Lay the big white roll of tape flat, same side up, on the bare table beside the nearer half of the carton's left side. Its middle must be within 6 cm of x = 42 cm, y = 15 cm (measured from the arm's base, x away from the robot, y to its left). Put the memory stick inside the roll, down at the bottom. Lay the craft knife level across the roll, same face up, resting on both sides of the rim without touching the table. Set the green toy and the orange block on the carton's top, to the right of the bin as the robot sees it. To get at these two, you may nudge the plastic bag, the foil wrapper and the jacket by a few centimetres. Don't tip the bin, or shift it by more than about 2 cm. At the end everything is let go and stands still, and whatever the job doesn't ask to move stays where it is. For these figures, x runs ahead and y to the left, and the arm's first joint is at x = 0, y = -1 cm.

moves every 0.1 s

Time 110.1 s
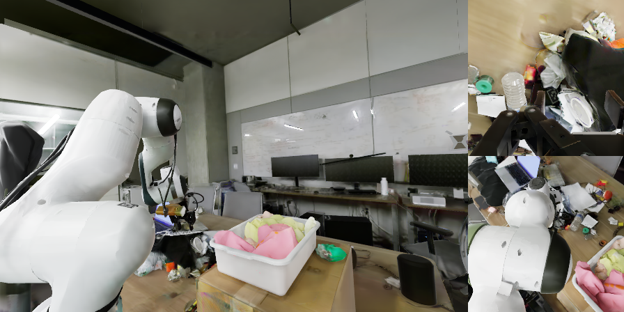C499 R432589499511595528405502532062e436468380

R475535518506505497500
R479530518505504497500
R477533519505504498500
R477534520505504498500
R474537521505505497500
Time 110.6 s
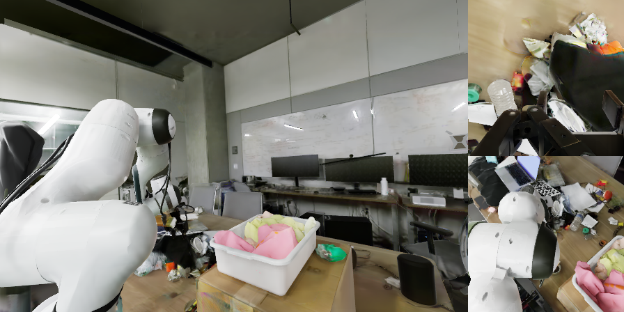C499 R423599501514594532407502535060e429474386

R479532519505504498500
R476534520505504498500
R475535521505504498500
R473538522506505497500
R477533520505504497500
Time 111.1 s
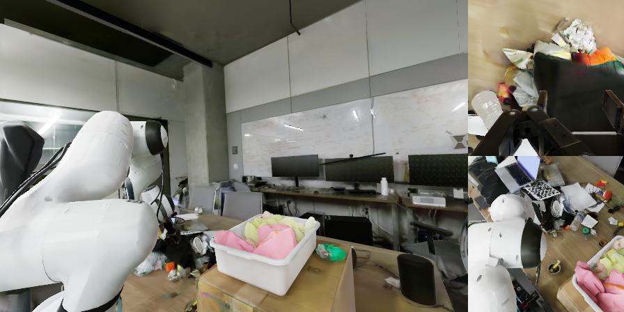C499 R414611504517592534408502540060e421482391

R475535520505503497500
R474537520506503498500
R472540521506504498500
R477535519506503498500
R475536519506503497494
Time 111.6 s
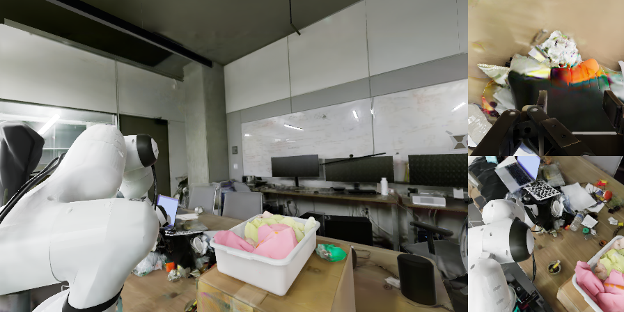C499 R404622506519591537410502543059e412492395

R474536519506503497494
R474536519506504498500
R475535518505503498500
R483527515504502498500
R487524514504502498500
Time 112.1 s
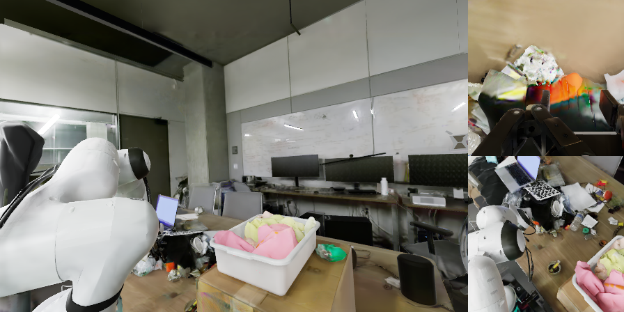C499 R396630509521589540411501545054e405502396

R490521513503503498500
R490520512503503498500
R490519510503503498500
R491518508502503498500
R492517507502503498500
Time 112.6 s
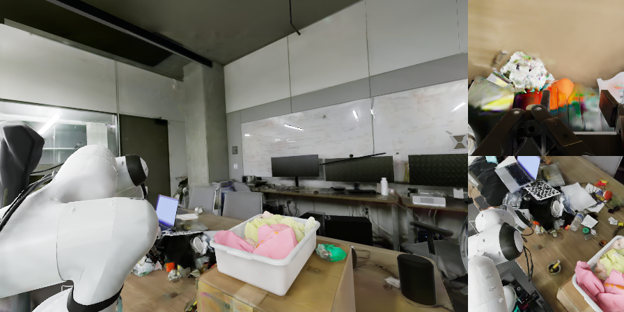C499 R392635511522588542411500547054e402508397

R493516506502503498500
R494516506502503498500
R495515505501503498500
R497513505501502498500
R498511504
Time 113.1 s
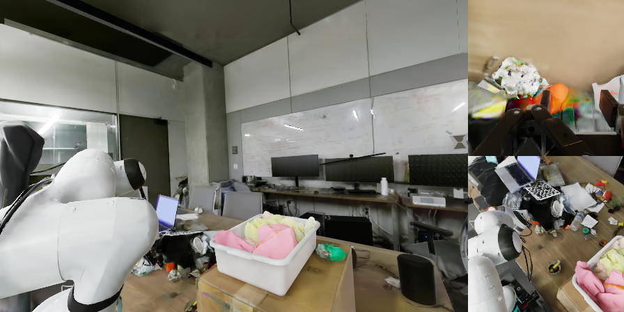C499 R390637512523587543412500547054e401511397

R499510504
R500509503
R500509502500503498500
R500509502500503499500
R499508502
